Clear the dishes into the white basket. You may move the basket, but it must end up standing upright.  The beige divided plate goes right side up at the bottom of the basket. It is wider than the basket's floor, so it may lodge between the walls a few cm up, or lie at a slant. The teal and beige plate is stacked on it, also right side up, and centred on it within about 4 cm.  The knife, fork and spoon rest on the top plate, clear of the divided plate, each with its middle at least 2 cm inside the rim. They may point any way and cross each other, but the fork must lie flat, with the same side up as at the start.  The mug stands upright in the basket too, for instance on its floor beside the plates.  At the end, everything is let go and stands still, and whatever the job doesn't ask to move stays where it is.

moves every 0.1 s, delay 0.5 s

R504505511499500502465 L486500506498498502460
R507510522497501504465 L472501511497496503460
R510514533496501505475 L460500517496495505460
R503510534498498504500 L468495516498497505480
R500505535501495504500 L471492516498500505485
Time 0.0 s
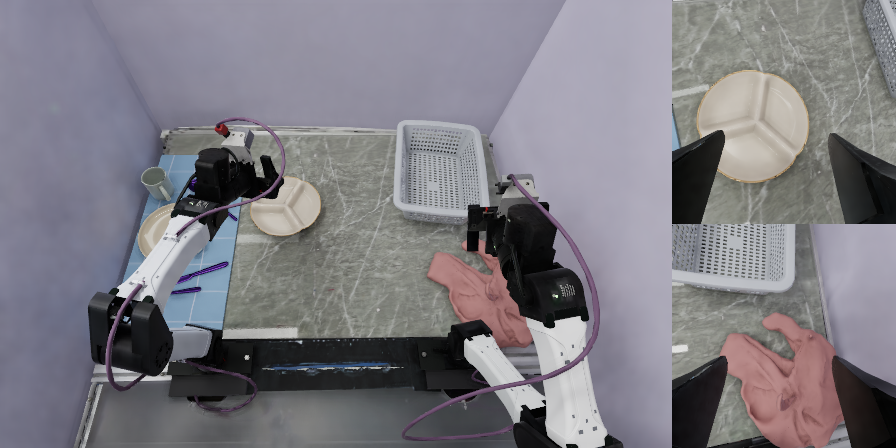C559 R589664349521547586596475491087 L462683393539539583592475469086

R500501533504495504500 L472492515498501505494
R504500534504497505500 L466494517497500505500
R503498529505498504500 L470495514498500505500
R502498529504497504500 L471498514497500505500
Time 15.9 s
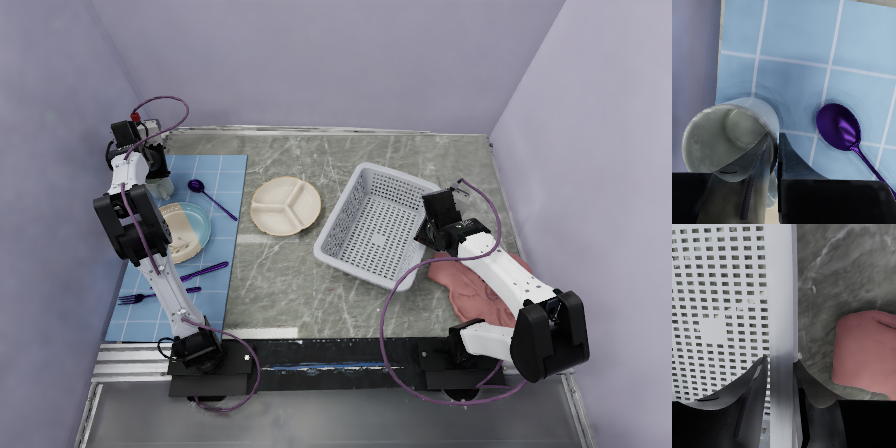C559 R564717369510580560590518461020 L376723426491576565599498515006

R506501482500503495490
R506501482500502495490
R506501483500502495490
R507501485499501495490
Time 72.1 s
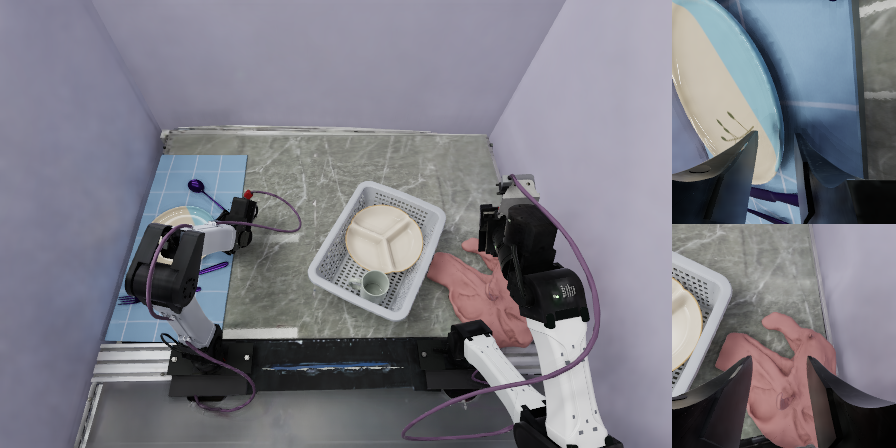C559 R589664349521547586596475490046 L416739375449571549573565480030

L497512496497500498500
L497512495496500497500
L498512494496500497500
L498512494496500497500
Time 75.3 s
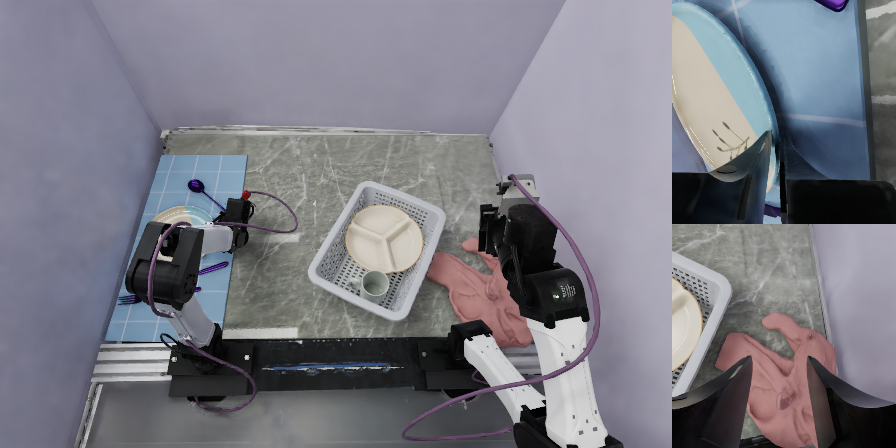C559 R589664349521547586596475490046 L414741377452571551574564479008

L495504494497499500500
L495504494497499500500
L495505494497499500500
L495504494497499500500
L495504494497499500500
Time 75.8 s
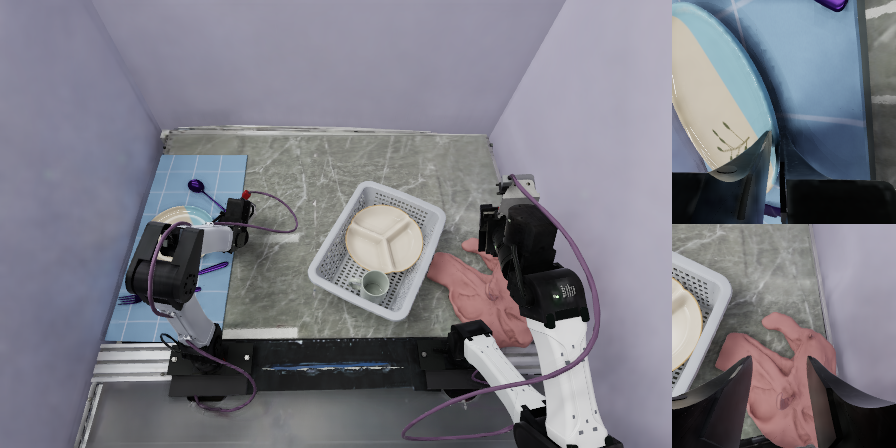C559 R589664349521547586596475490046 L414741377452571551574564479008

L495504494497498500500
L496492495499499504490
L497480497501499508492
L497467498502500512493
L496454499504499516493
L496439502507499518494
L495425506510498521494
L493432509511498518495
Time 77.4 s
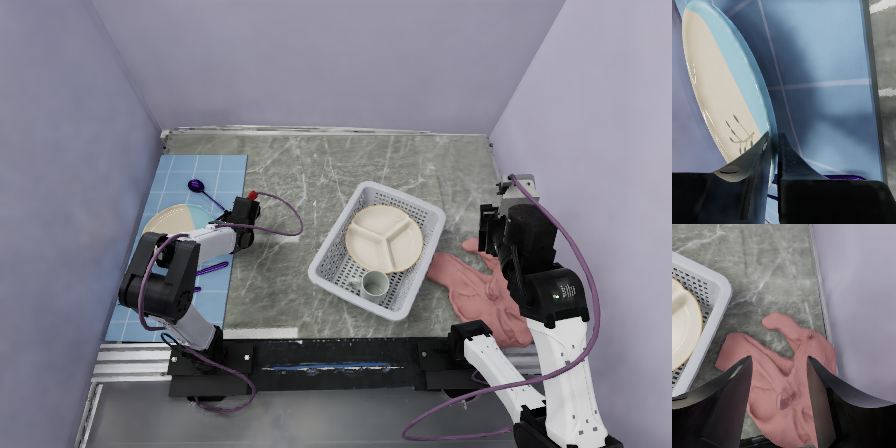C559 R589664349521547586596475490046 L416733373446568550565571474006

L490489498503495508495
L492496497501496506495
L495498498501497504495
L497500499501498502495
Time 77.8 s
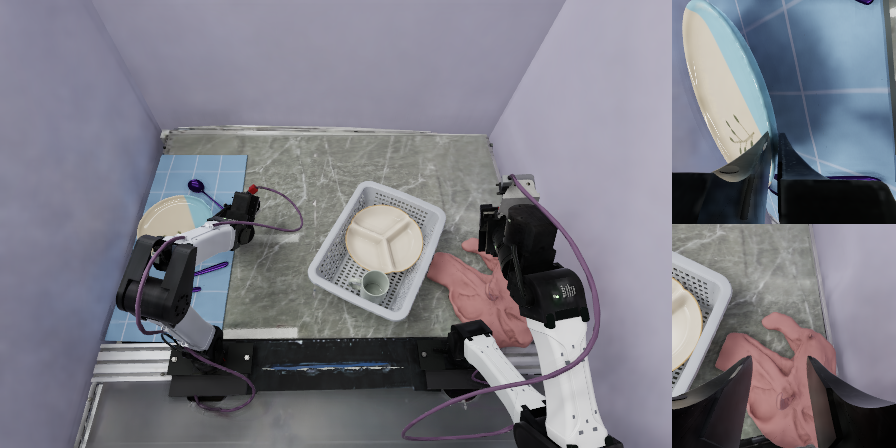C559 R589664349521547586596475490046 L416726377444563554563575477006

L499502499
L500504499
L500505499
L500505498
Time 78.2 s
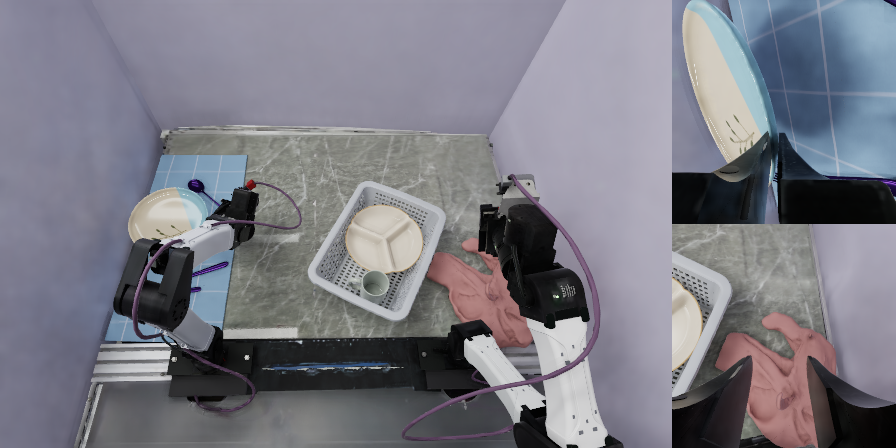C559 R589664349521547586596475490046 L414722377439557555558579482006

L500505498
L500505498
L500505498
L513498494498504500495
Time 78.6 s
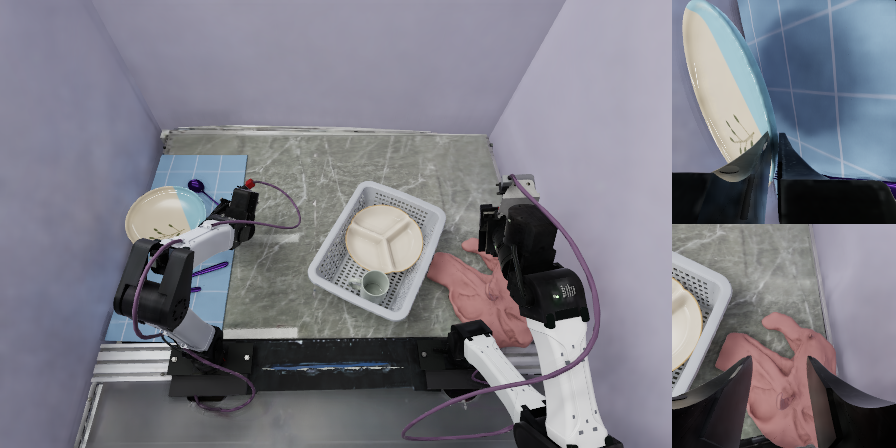C559 R589664349521547586596475490046 L413720378437555555557581484006

L527492491498508500495
L538485488498511500495
L531483488499509499495
L527477487501508499495
L527475487502507499495
L534473486501509500495
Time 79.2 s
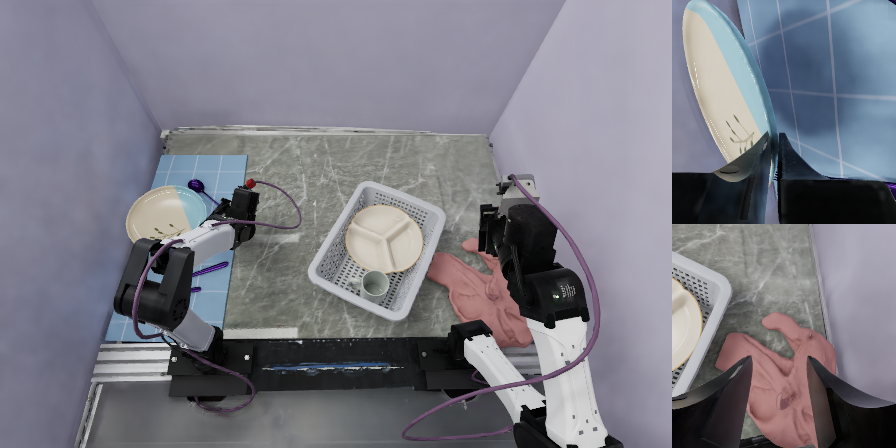C559 R589664349521547586596475490046 L415721378438555556556581483006

L529475490501507499495
L528473491502507499495
L527473490502507499495
L533472486502509500495
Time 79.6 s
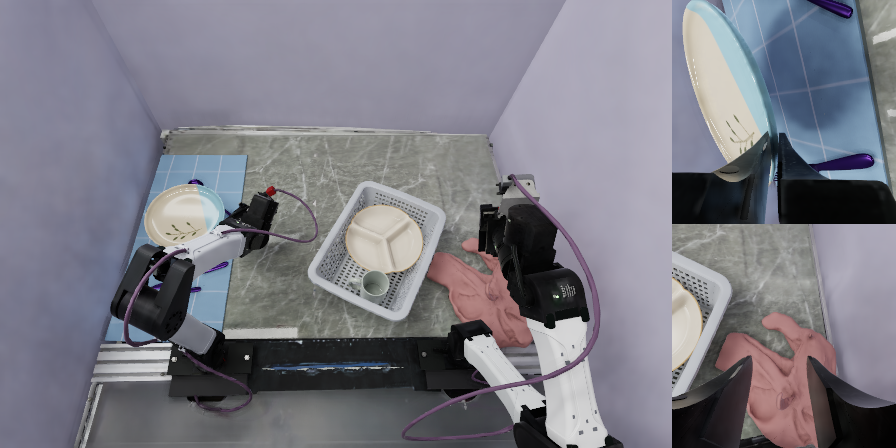C559 R589664349521547586596475490046 L426719375446557562554580474006

L528475489502507500495
L528475490502507500495
L527475489502507500495
L532474487501509501495
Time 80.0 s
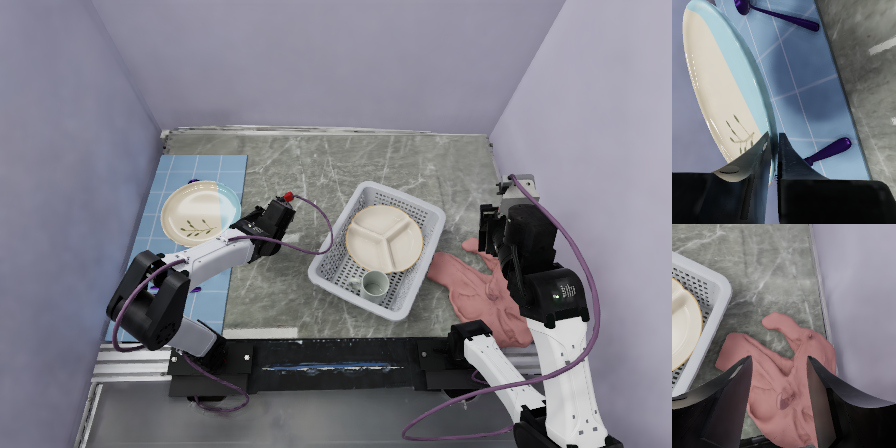C559 R589664349521547586596475490046 L438715372454557568550580467006

L526477489501507501495
L527479489501507501495
L527482489501507502495
L533483487500509503495
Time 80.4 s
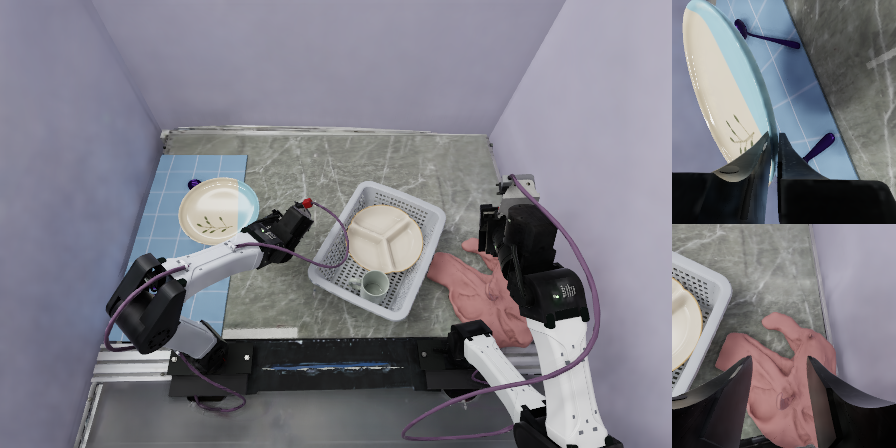C559 R589664349521547586596475490046 L449711370463557573547580461006

L527486490500508503495
L528487490500508502495
L528487490500508503495
L535487489500510503495
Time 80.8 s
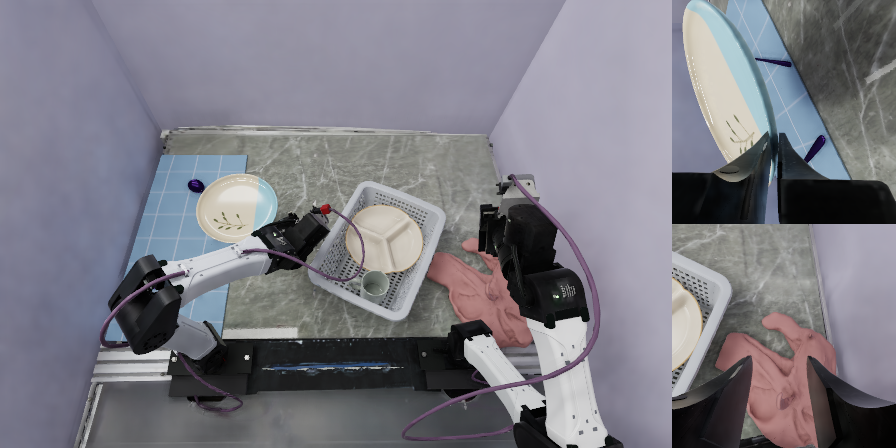C559 R589664349521547586596475490046 L461706367473557578543579457006

L529488492500508502495
L529488491500509502495
L529489491500509503495
L537488490500512503495
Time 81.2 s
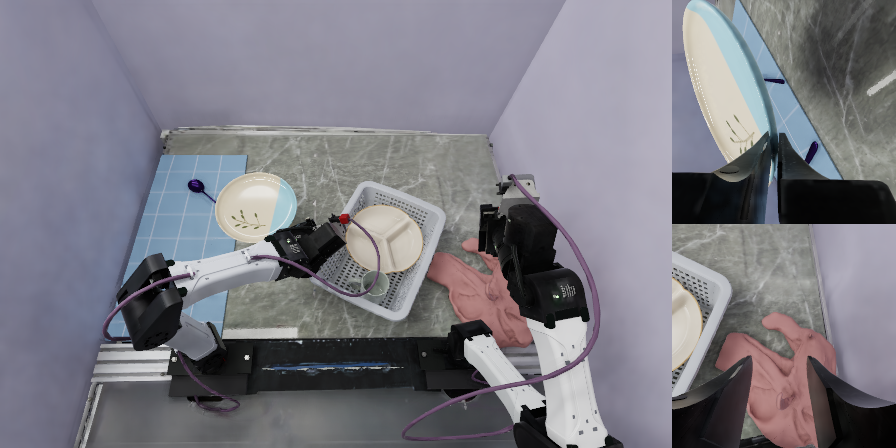C559 R589664349521547586596475490046 L472703364482556581538580453006

L544489488500514503495
L544490488500515503495
L543490490500514502495
L544491491500514502495
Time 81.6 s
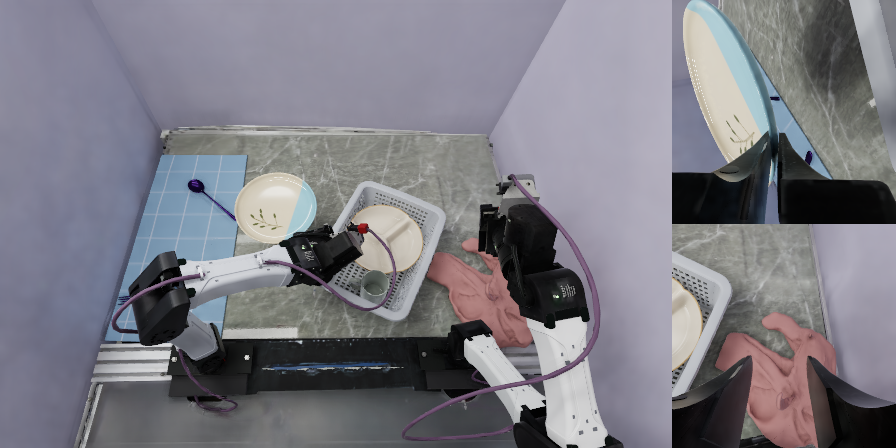C559 R589664349521547586596475490046 L483701361491556582533580449006

L547492490499515501495
L544493491499514500495
L546495489498515500495
L548496488498516499495
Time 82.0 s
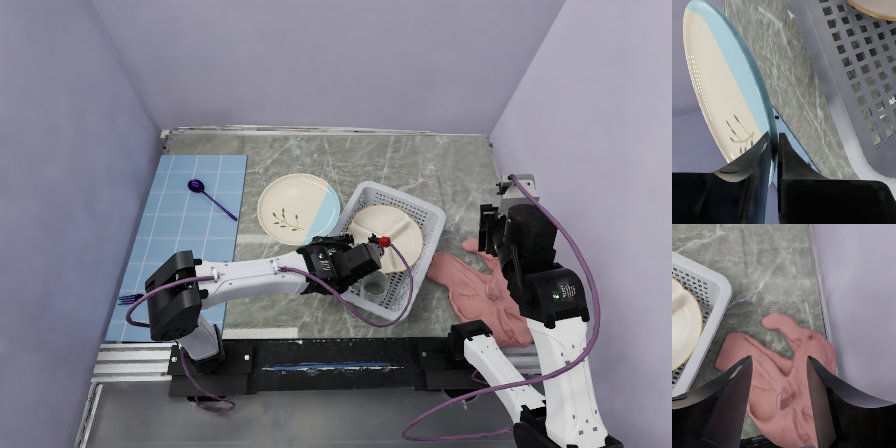C559 R589664349521547586596475490046 L496700357501556583524581446006

L545496489497515499495
L547497488497516498495
L545497489497516498495
L544497490497515498495
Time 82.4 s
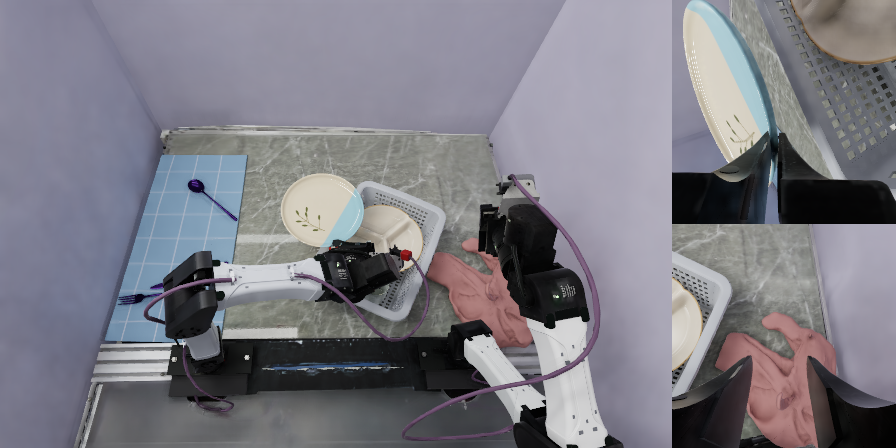C559 R589664349521547586596475490046 L508700354510554583516582445006

L535496491497512497495
L532495492497511497495
L529494493497510497495
L528492494497510496495
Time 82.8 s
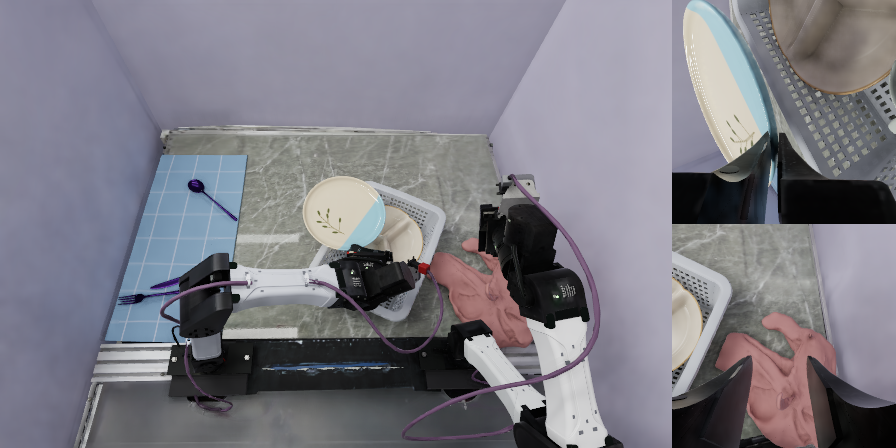C559 R589664349521547586596475490046 L519700351518554582508582444006

L528493493496509496495
L526493493496509496495
L525493493496509496495
L523493493497508496495
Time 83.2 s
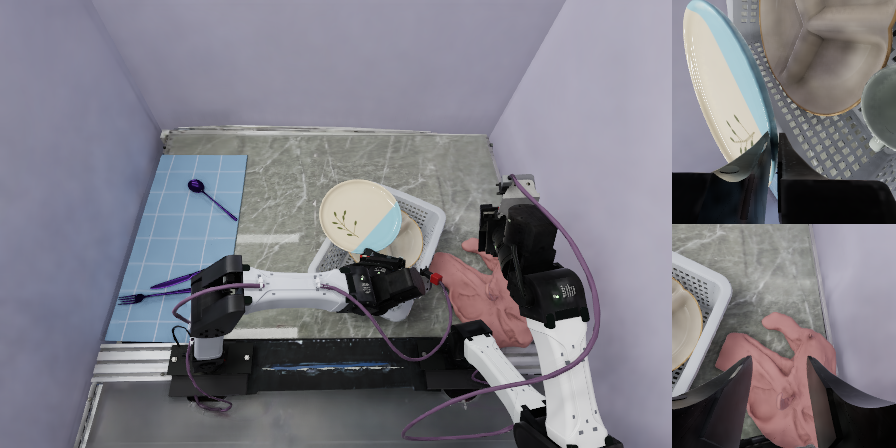C559 R589664349521547586596475490046 L526702349524555580502582443006

L523493493497508496495
L523492494497508495495
L521492495497507495495
L518491495496506494495
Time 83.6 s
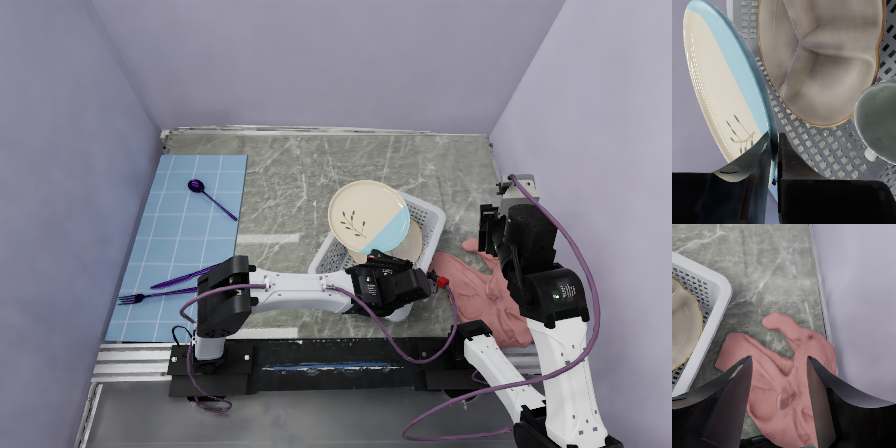C559 R589664349521547586596475490046 L531702349527555579499582443006

L516491496497505495495
L515491496497505494495
L515491496497505495495
L515491496497505495495
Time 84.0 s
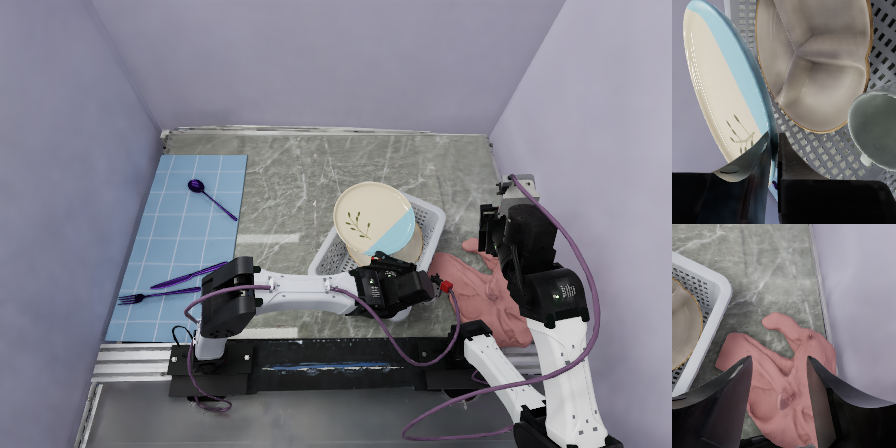C559 R589664349521547586596475490046 L533703348529556578496582443006

L513491496497505495495
L510494497498504496495
L505498498498502498495
L501498499
L500498500
